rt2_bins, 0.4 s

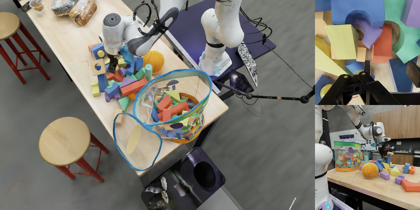R 561 -174 113, 9 -12 -99, 68 73 -3, 56. Camera 770 551 1073, -25 -38 -89, -83 55 0

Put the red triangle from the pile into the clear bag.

0 131 125 100 128 128 128 88
